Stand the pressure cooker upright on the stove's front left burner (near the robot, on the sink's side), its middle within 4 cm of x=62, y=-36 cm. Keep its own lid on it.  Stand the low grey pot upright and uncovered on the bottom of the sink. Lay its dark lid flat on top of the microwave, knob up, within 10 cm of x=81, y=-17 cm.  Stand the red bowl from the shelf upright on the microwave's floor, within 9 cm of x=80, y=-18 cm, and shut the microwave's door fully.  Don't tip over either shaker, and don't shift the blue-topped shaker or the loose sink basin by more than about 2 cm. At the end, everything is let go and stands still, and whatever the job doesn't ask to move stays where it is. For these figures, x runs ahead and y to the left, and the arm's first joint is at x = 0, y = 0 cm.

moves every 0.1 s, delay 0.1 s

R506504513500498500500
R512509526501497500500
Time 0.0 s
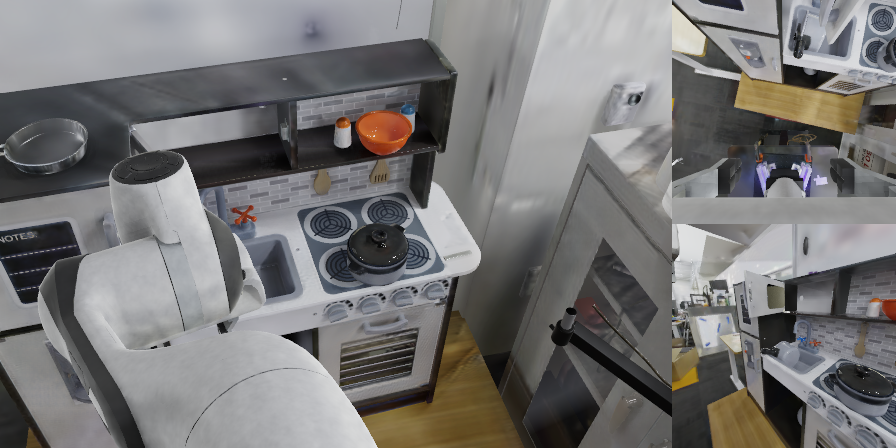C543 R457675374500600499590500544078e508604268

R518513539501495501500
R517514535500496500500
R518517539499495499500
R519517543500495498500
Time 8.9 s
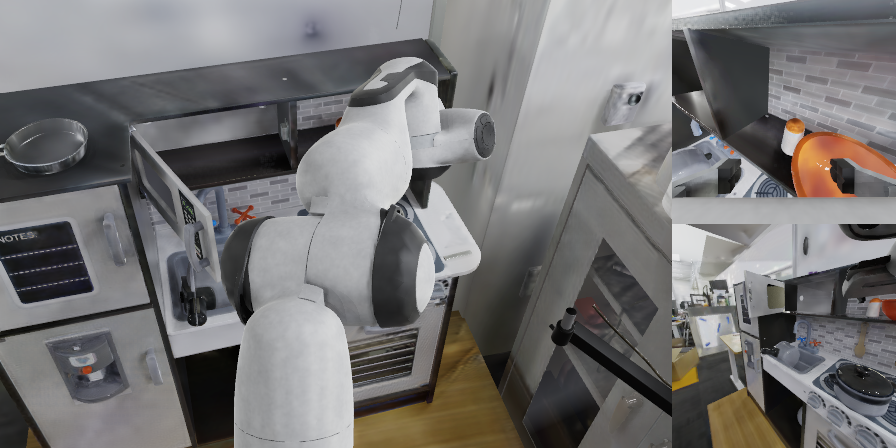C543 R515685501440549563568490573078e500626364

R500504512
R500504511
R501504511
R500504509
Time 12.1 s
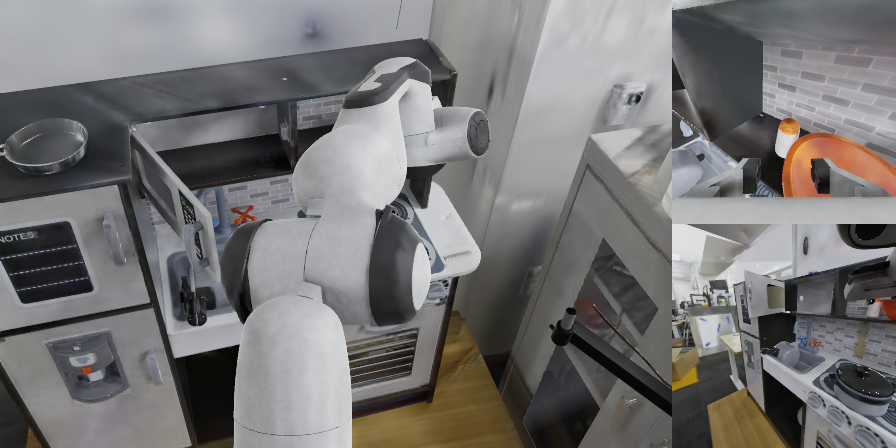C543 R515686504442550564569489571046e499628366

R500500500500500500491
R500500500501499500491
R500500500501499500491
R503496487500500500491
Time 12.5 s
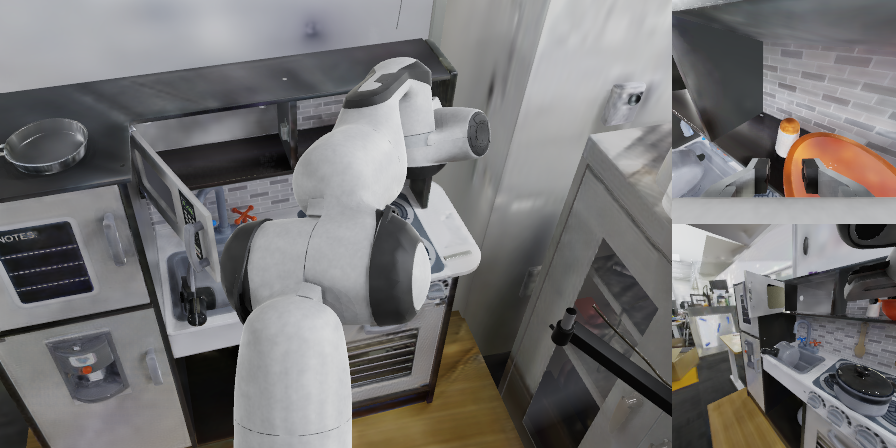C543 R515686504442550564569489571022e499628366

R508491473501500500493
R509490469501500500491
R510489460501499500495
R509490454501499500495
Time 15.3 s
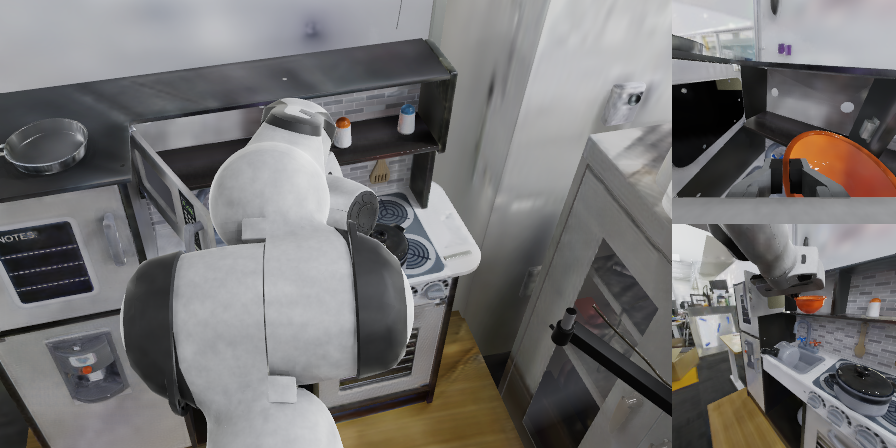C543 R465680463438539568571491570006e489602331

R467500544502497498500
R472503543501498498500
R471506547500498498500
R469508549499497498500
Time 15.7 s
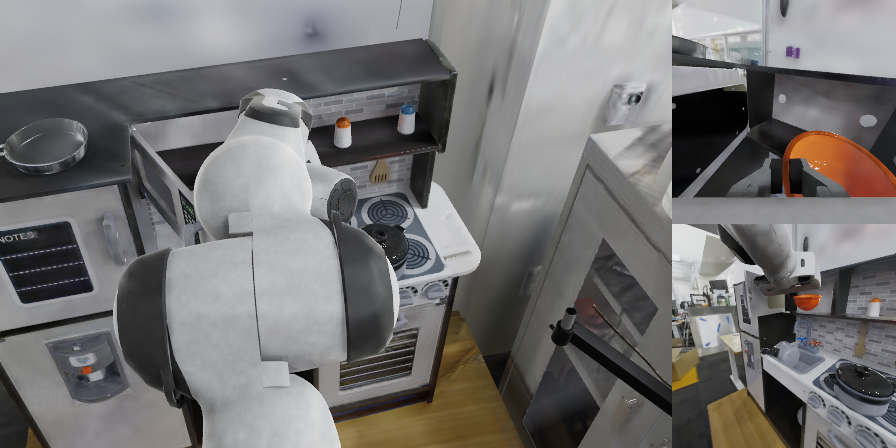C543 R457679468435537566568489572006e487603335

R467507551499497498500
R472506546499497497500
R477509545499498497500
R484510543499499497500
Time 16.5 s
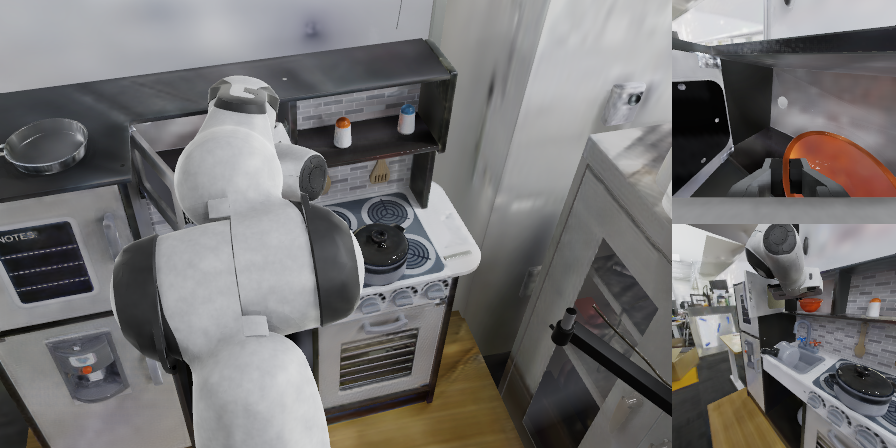C543 R444682482432537563565490576006e481612348

R493507528500500497500
R493506526499501497500
R493506525499501497500
R493506525499501497500
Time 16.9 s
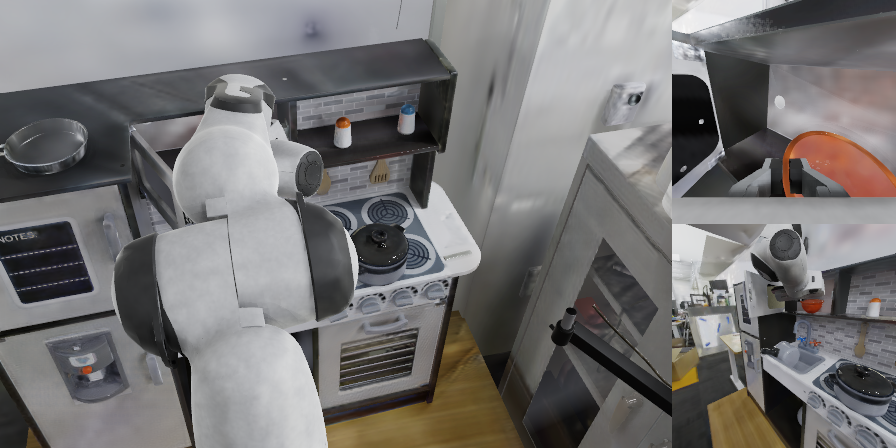C543 R442683486432536563565490576006e480614351

R494506523499500496500
R496506521499500496500
R497506519499501497500
R498506517499501497500
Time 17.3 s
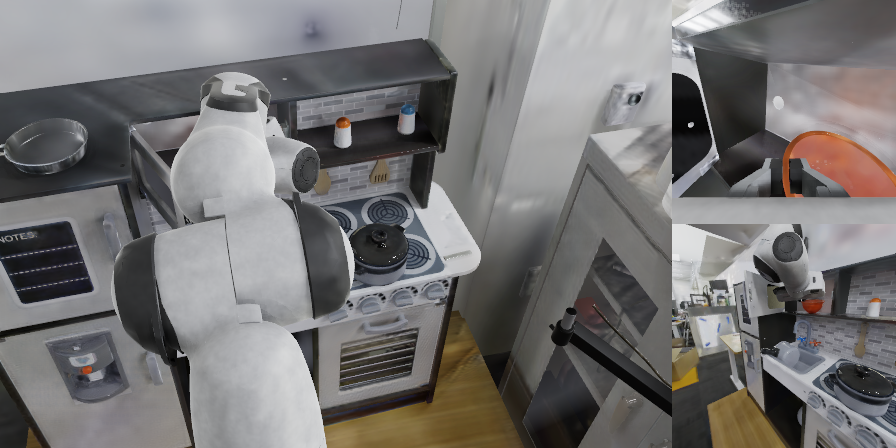C543 R441683488432537563564490576006e479616353

R498506516499501497500
R499506515499501497500
R499505514
R499504512
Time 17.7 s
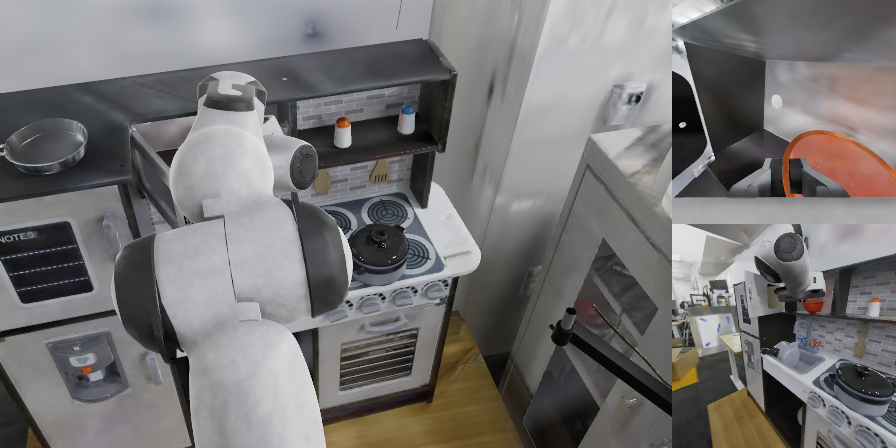C543 R441684490432538563565489576006e479617354

R500503508
R501501504
hold
R501497499
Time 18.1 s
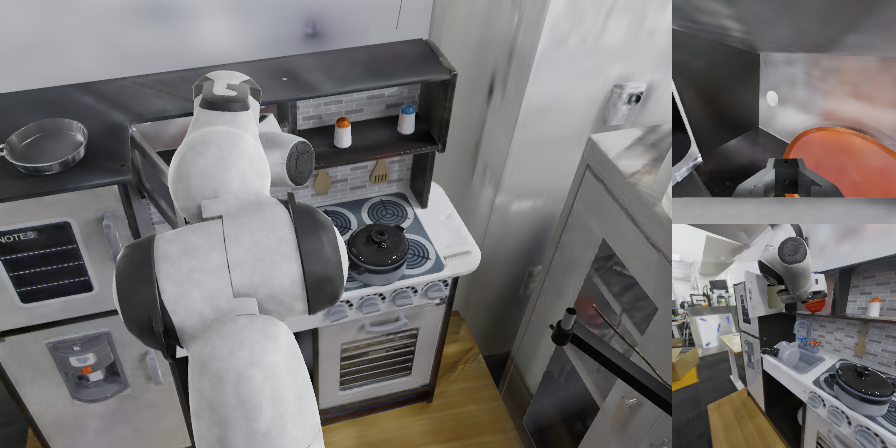C543 R440687492434540563565489575000e478619356

R501493499
R501491499
R500500500500500500500
R500500500
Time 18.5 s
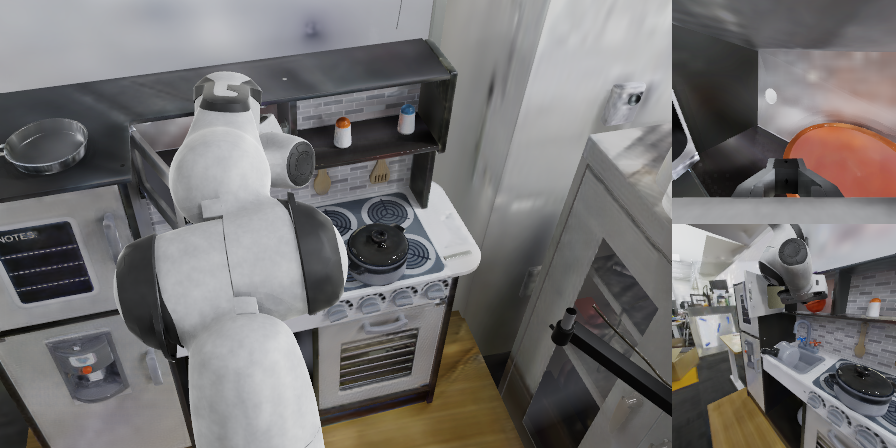C543 R441686493434540563565488575000e478620356

hold
hold
R500501499500500500540
R500501500500500500540
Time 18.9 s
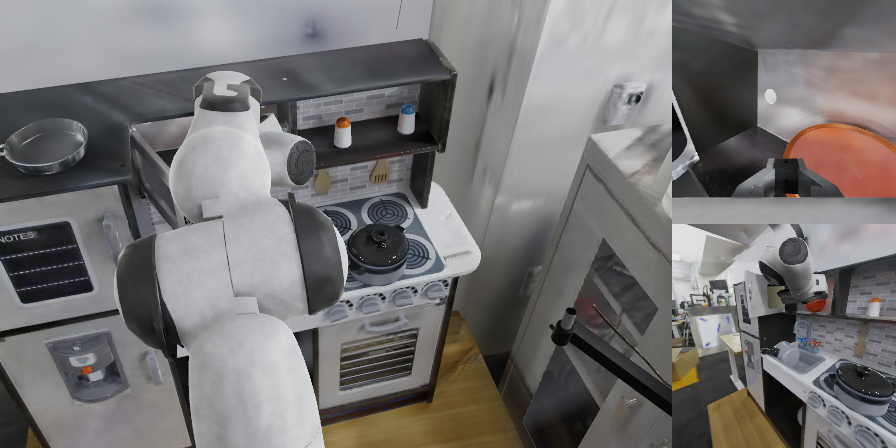C543 R441686493434540563565489575015e478620356

R500501500500500500535
R499501499500500500513
hold
hold
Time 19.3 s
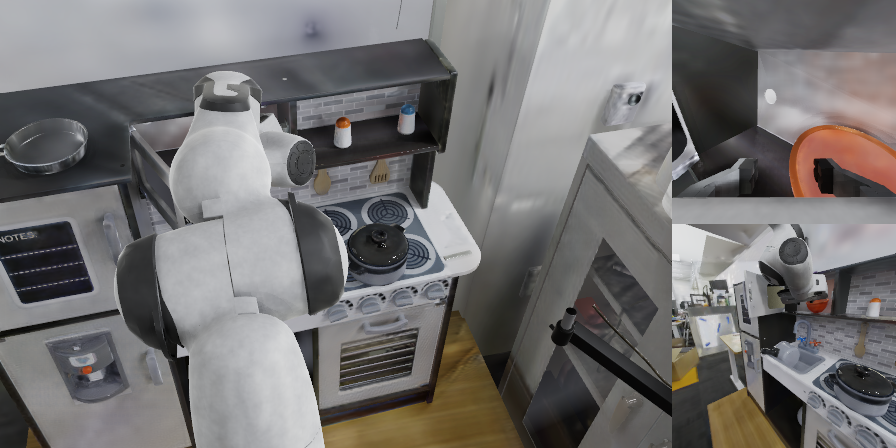C543 R441686493434540563565489575049e478620356

hold
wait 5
R501501503506501500500
R501501506512502500500
R501501509516503500500
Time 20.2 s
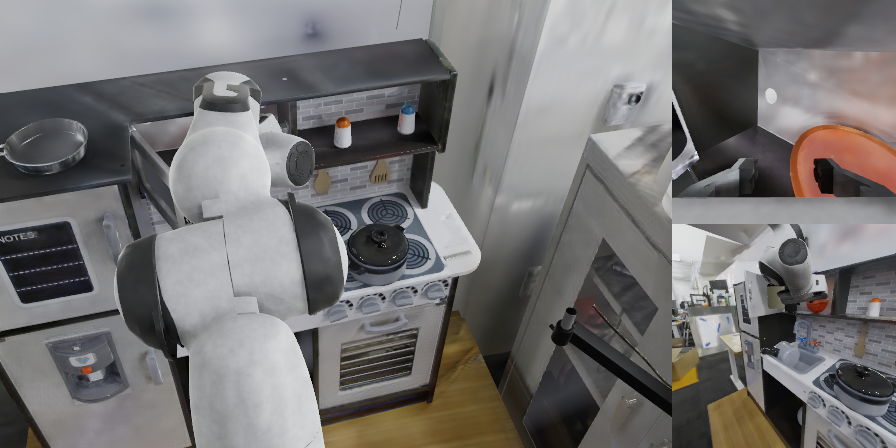C543 R441686493434539564565487575049e478620357

R501501507513503500500
R500500506508502500500
R499498505505501501500
R499495504503501501500
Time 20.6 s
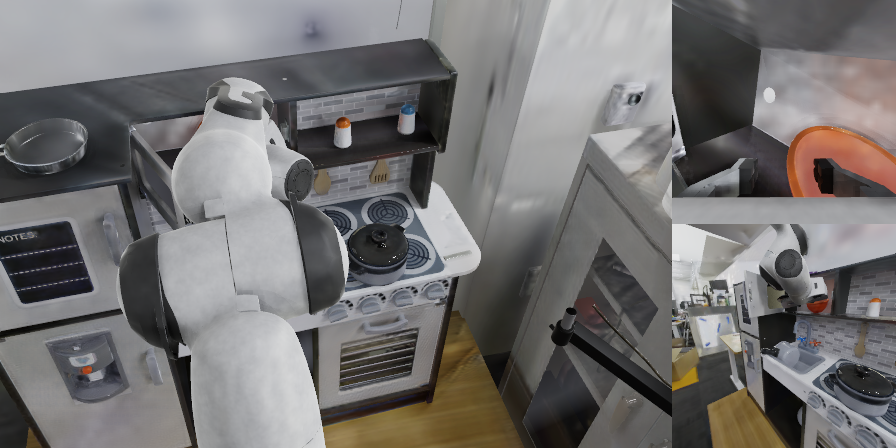C543 R441688494435533569566479572049e478621358

R499495504503501502500
R499495504503501502500
R499496504503501501500
R500498503
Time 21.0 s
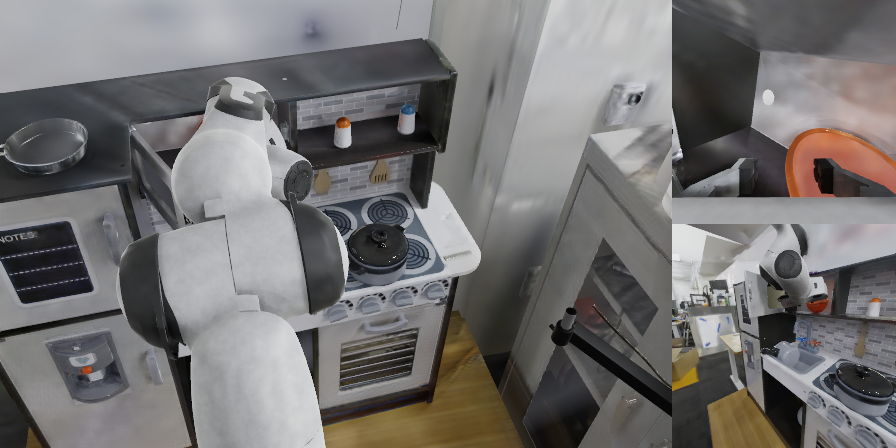C543 R441687495435531570567478571049e478621358

R500499502
hold
hold
hold
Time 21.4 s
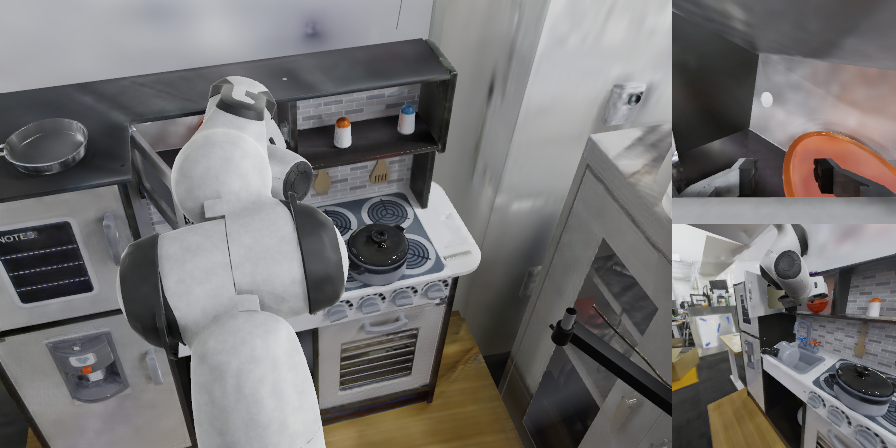C543 R441686495436530570567477571049e478621358

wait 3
R500500500500500500495
R500500500500500500495
R500500500500500500491
R500500500500500500491
R500500500500500500495
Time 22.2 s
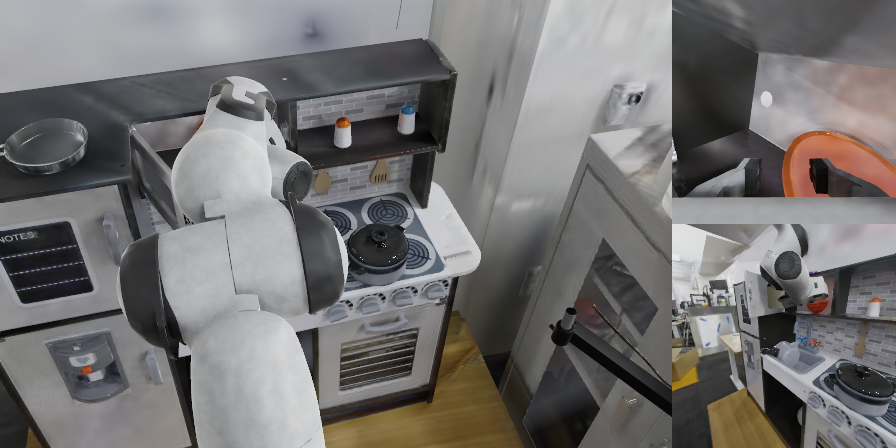C543 R441686495436530570567478571034e478621358

R500500500500500500491
R500500500500500500491
R500500500500500500491
R500500500500500500494
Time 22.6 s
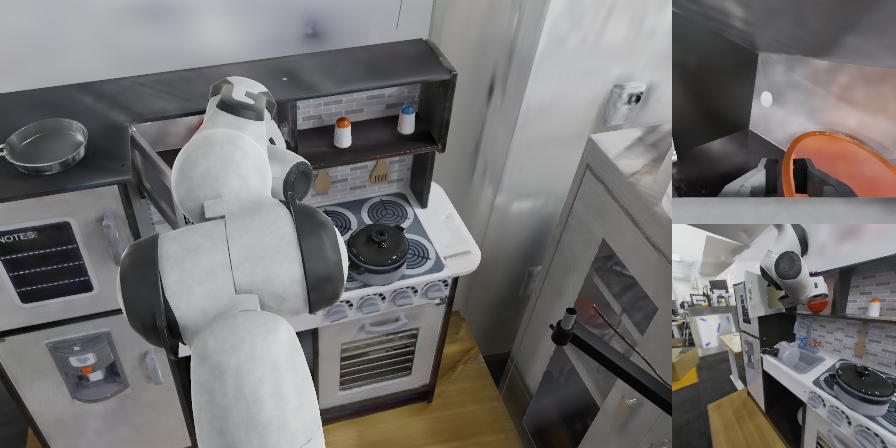C543 R441686495436530570567478571017e478621358

R500500500500500500491
R500498495497499500495
R501495491494499501495
R502495489489498501495
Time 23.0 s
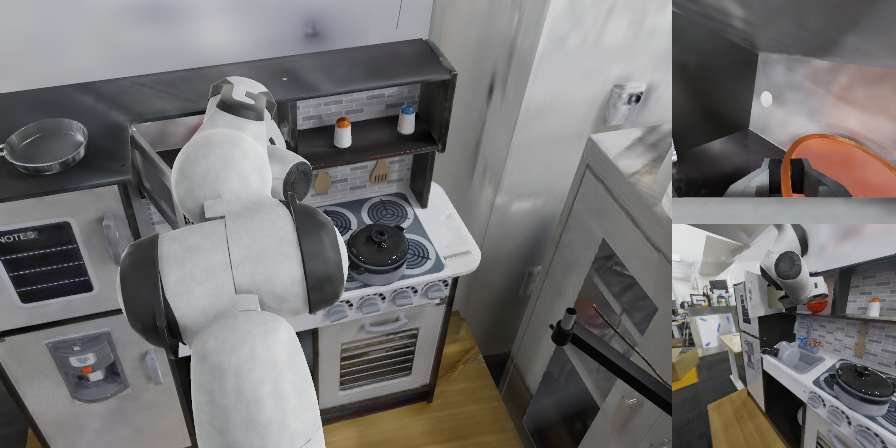C543 R441686495436530570567478571008e478621358

R503494487484497500506
R503494487486497500500
R504495489490498499500
R503496490494499499500
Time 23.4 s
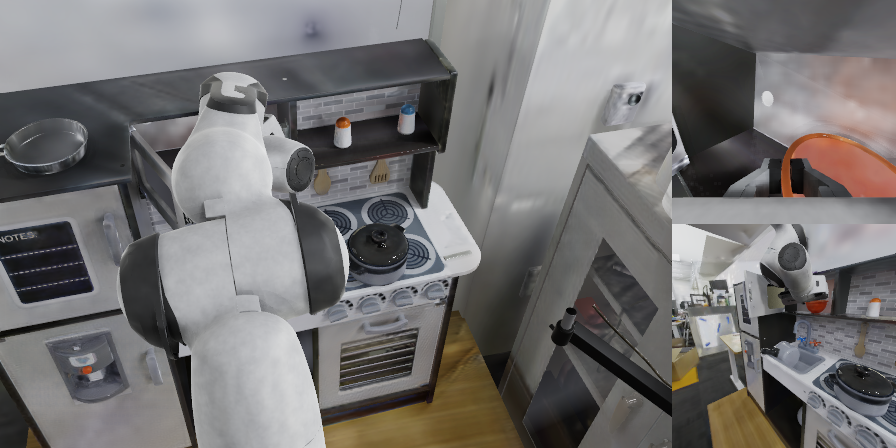C543 R441686494434536566566486574008e478620357

R503497490496499499500
R503496490497499499500
R503496490497499499500
R502496490497499498500
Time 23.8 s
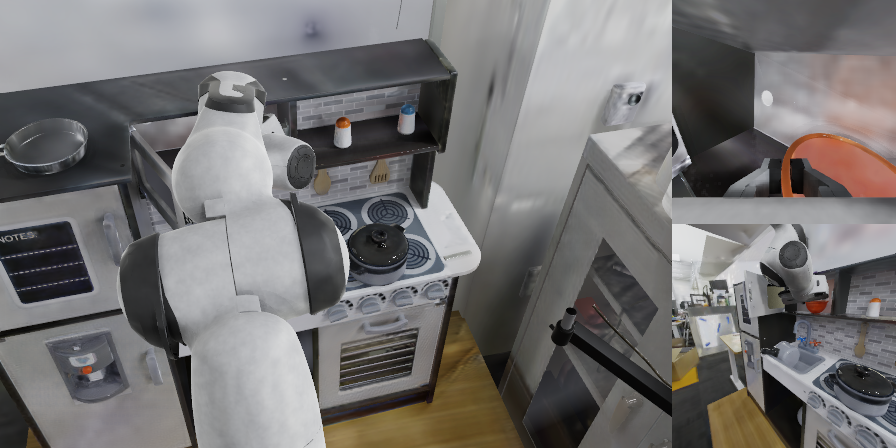C543 R441686494434537565566488574008e478620357

R502497491498499499500
R501498492
R500500495
R499501497
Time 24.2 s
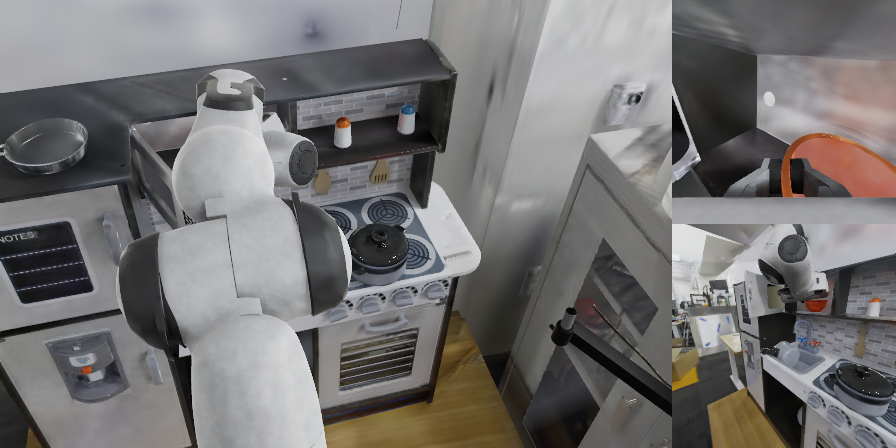C543 R442685492434539564566489575008e479619356

R498501500
R498501501
R499501502
R499501502
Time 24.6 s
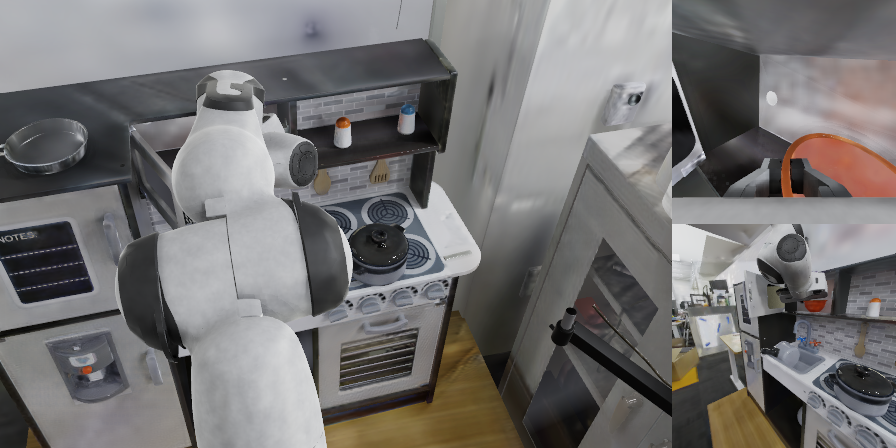C543 R442685491434539564565489575008e479618355

R500501502
R500501502
R500501502
R500501502
R500501502
R499501502
R499501502
R499501502
R500501502
R500501503
R499502504
R498503505
R497504507
R496504508
R496503508
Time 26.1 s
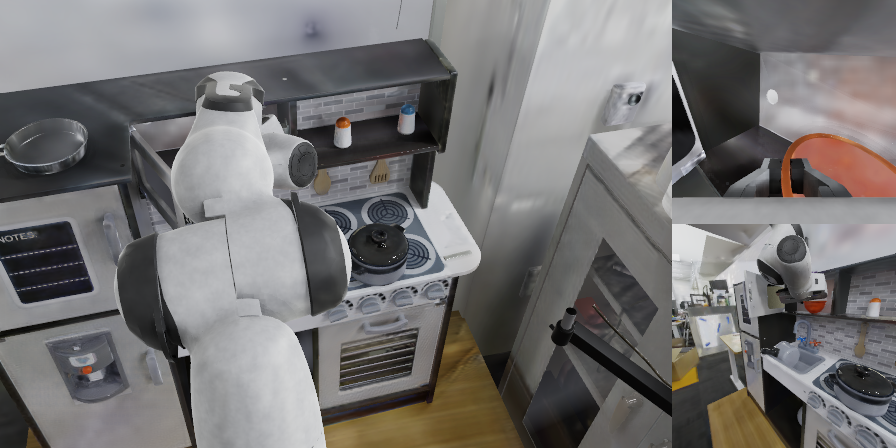C543 R441686491434540563565489575008e478618355

R497502508
R498501506
R499501506
R499501505
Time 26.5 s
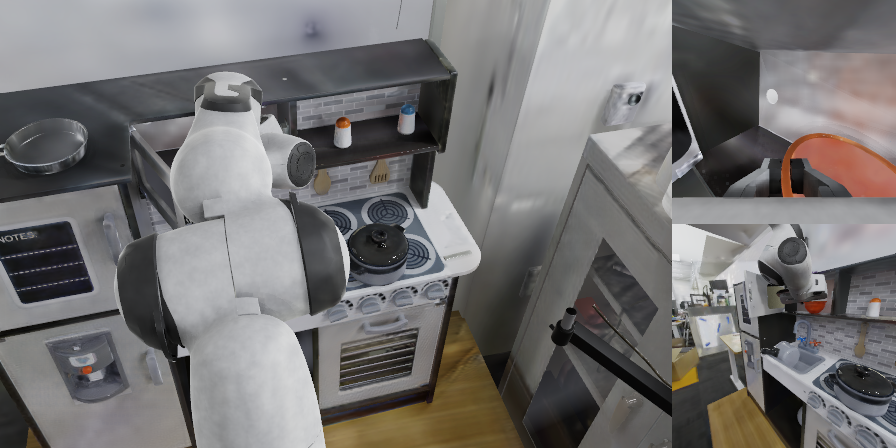C543 R441686492433540563565489575008e478619356

R499501505
R499501504
R500501503
R500501502
hold
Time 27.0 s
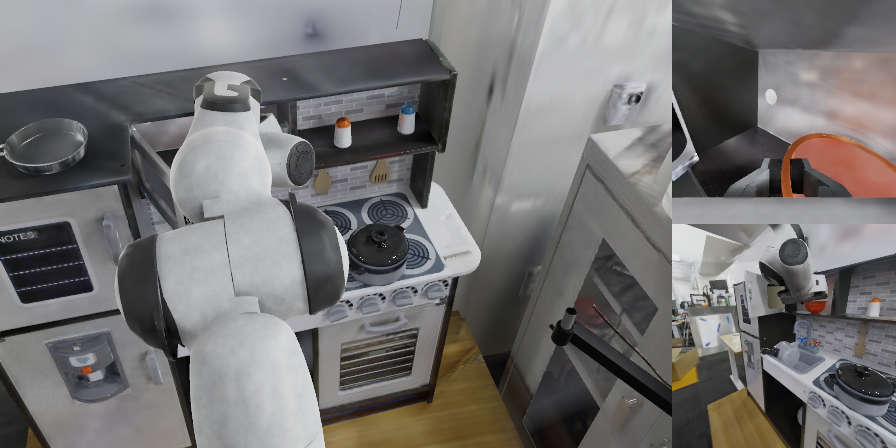C543 R440686493433539563565488575008e478620357

hold
hold
hold
R501501500499500500540
R501500500499500500540
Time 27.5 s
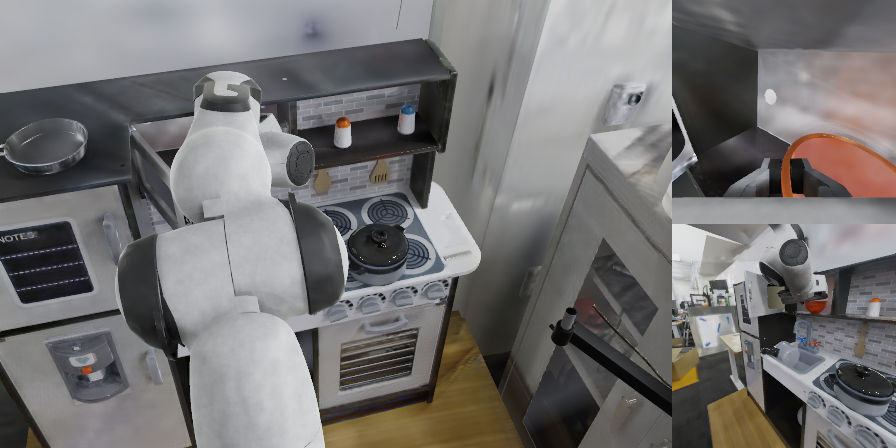C543 R440686493433539563565488575014e478620357

R501500499499500500530
R501498499500500500509
R507489488501500501500
R513481476503500503500
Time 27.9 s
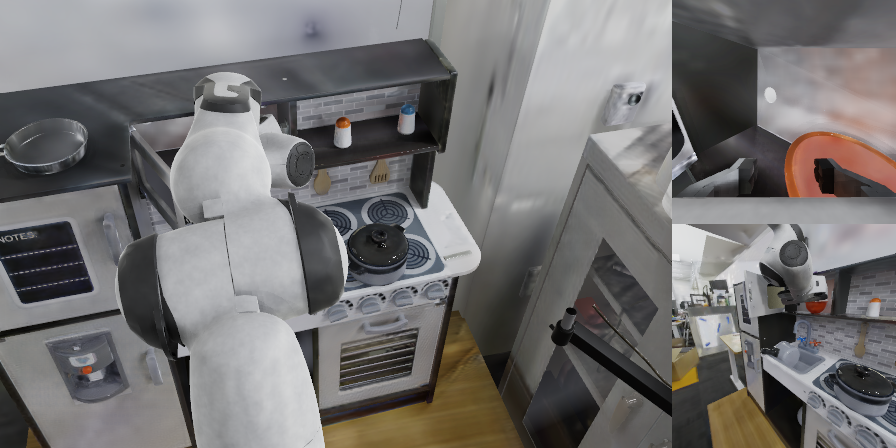C543 R440687493433540563565489575050e478619356

R523478465503500503500
R531477456502499502500
R533479451502498502500
R526483456502498502500
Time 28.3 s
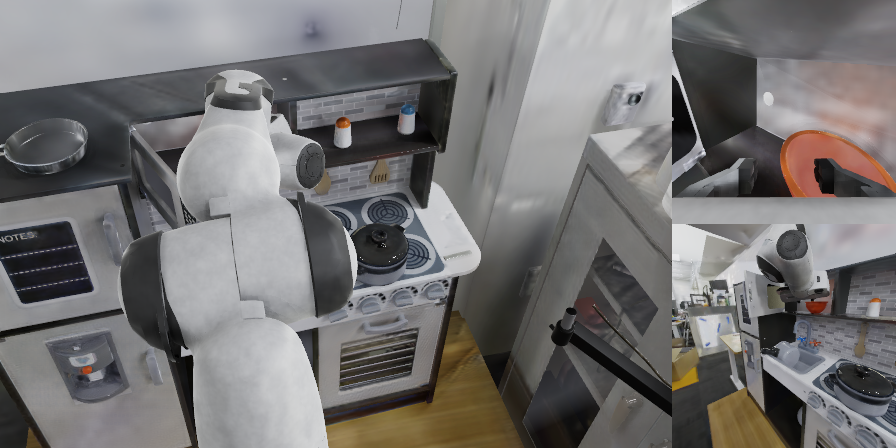C543 R446683490434538565566489574050e480616353

R521486459502498501500
R516489463502498501500
R514491466502497501500
R513492469502497501500
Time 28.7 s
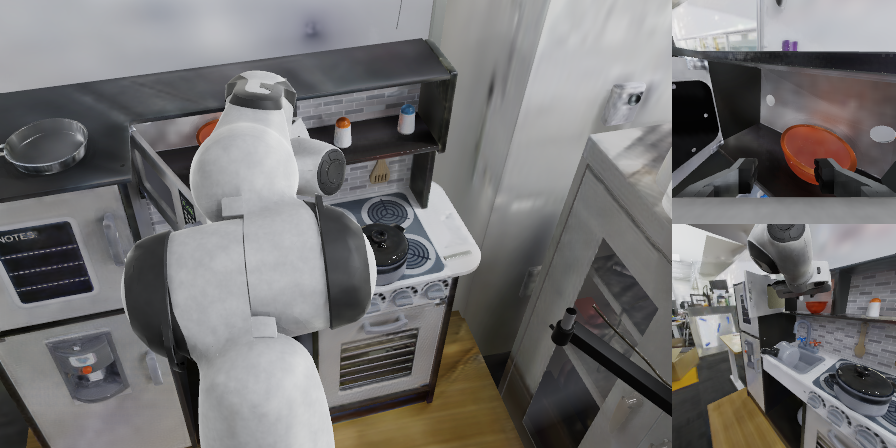C543 R453680483434538565567489574050e484611347

R512492472502497501500
R510492474502498501500
R508493475502497500500
R507493476502497500500
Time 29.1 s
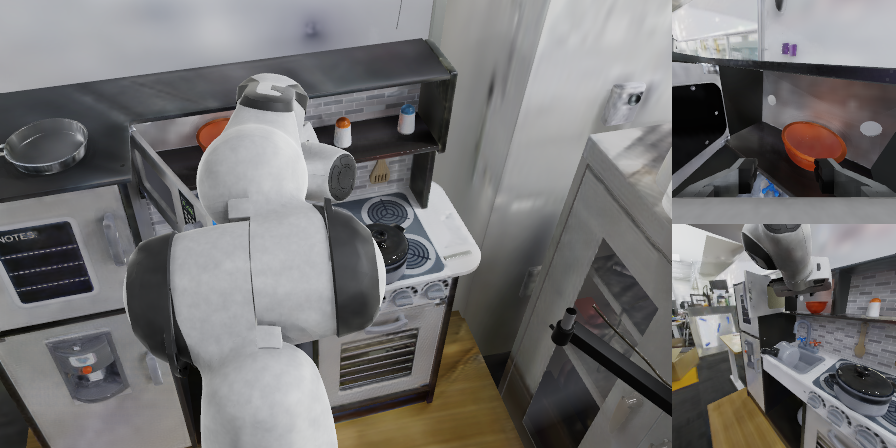C543 R457679479434538565567490574050e485608343

R507493476502497500500
R507493477502497500500
R505494479502497500500
R503494480502497500500
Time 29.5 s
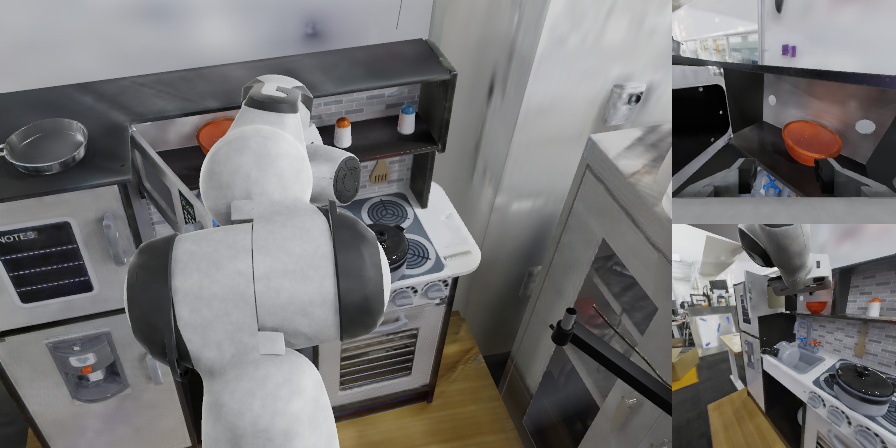C543 R459678477434537565567490574050e486607342

R502495482502497500500
R501496483502497500500
R501496484502497500500
R501496484502497500500
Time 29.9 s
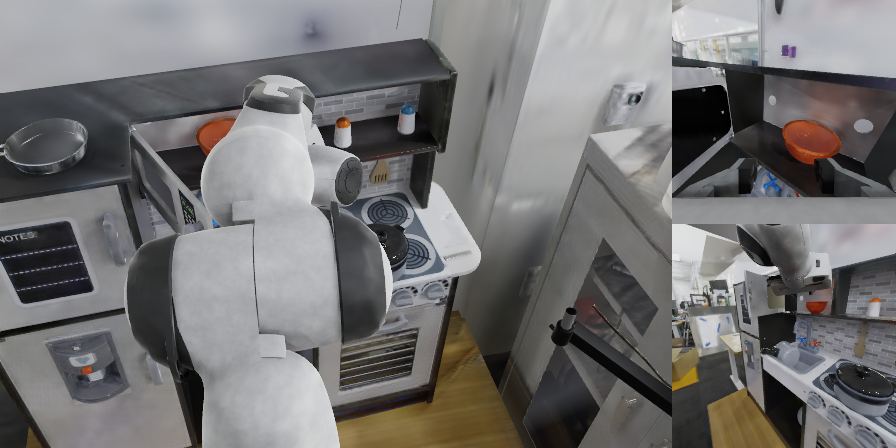C543 R459678477434537565567490574050e486607341

R501496485
R501497488
R500498493
R500500498
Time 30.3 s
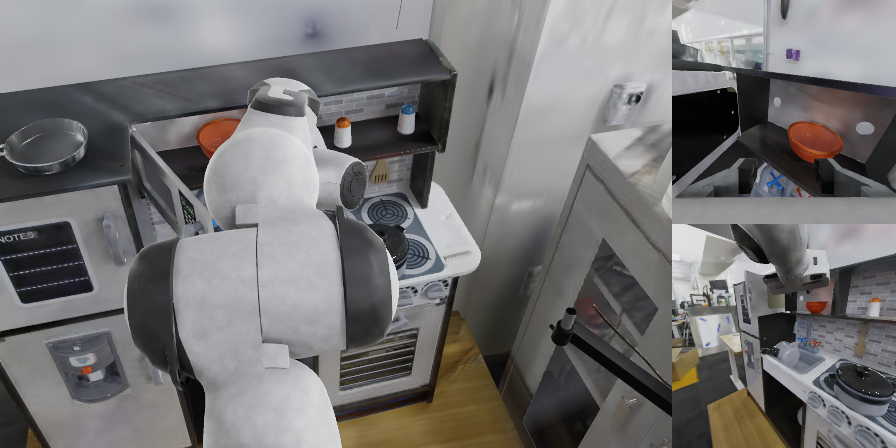C543 R460677473433536564565489575050e487605338

R499501501
R499502503
R499502504
R499502504
R499502504
R499502504
R499502504
R499502504
R500502504
R500502504
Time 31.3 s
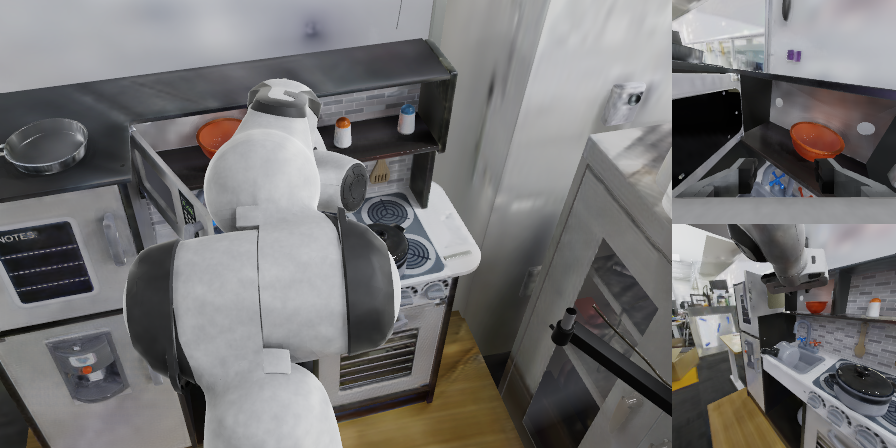C543 R459677472432536564565489575050e488604337

R500501504
R500500504
R500499504
R500499503
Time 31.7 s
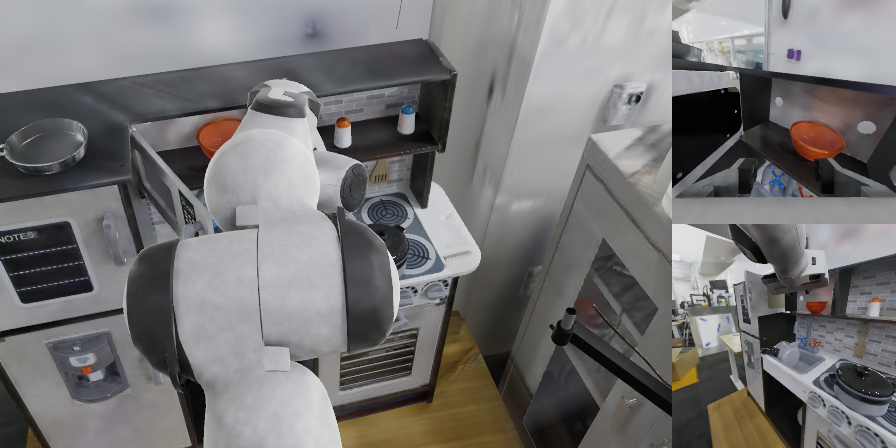C543 R459677472432536564565489575050e487605338

hold
hold
hold
hold
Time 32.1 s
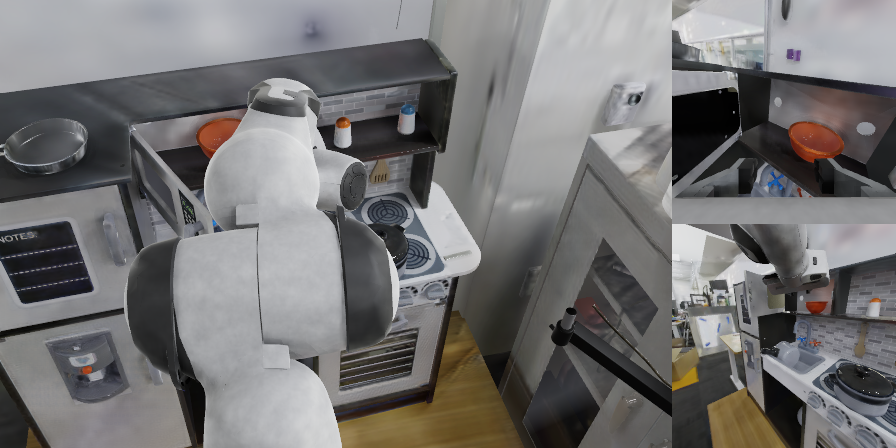C543 R459677473432536564565488575050e488605337

R500477491494500496500
R499455484489501491500
R499433476485502488500
R497416470484503486500
R497435472490503491500
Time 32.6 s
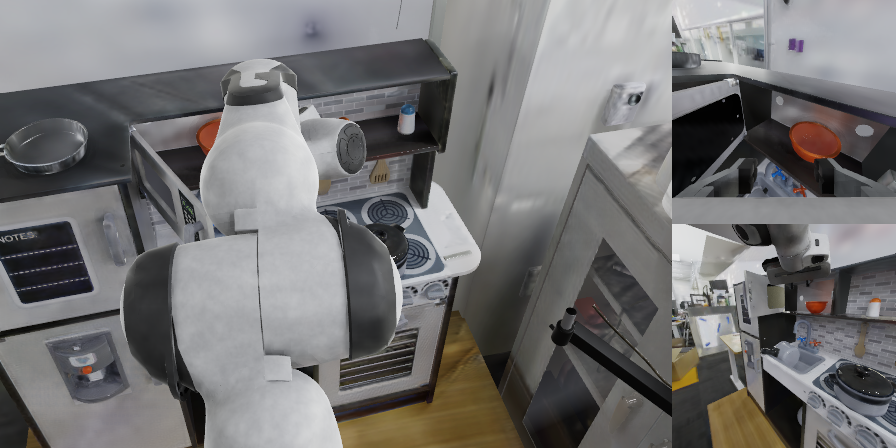C543 R459664471437552557563492577050e488602332

R493442466489503490500
R491451462486502488500
R481468458484502488500
R471478455486502491500
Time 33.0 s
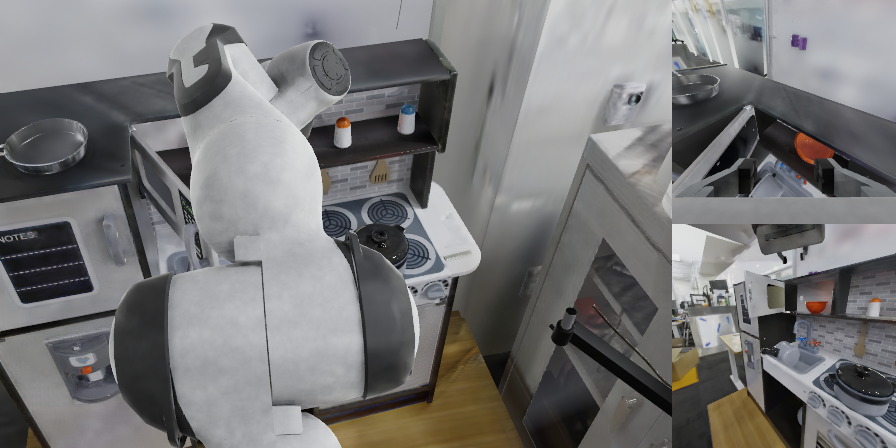C543 R457649465444564552563493577050e490599323

R467490454488502492500
R476499462491501494500
R476507462492501494500
R476510460492501494500
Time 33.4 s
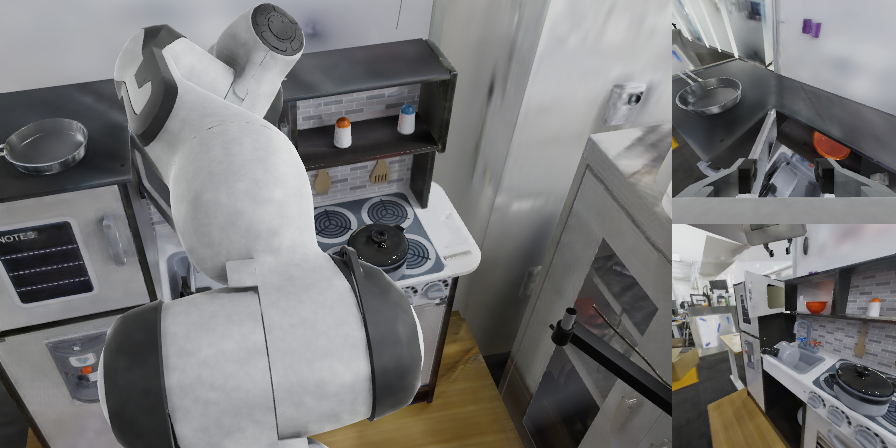C543 R447644456449573545564496577050e490597317

R472512457491501493500
R477508461493501495500
R477509460494501495500
R477510459493502494500
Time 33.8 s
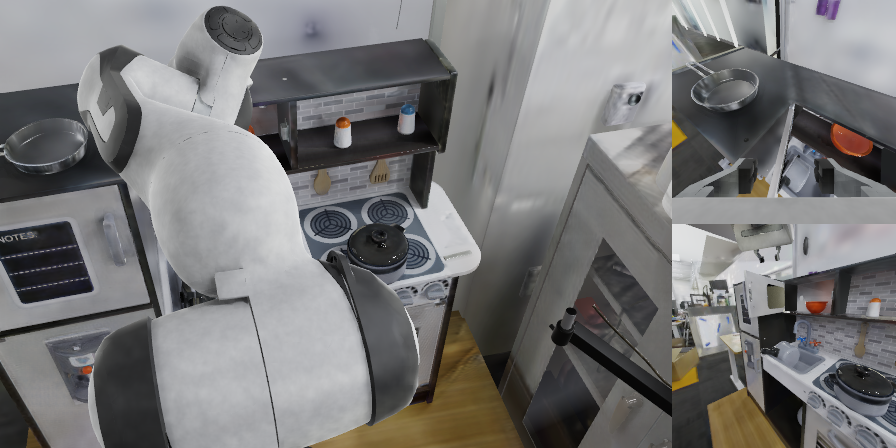C543 R438647449453579540563498577050e489597314

R475513456492502493500
R480510461494501494500
R487520465496501496500
R495530468497501497500
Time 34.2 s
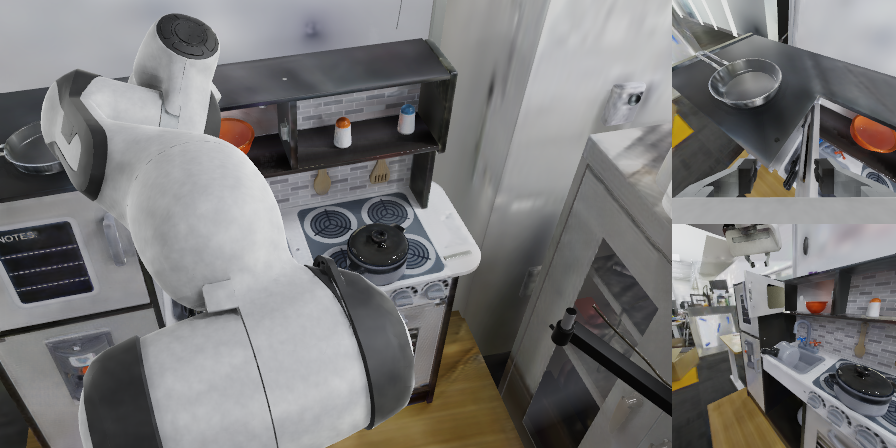C543 R429650441457583535563500577050e489597312

R499540469498502496500
R501532474499503497500
R514526484500505498500
R527519495500508498500
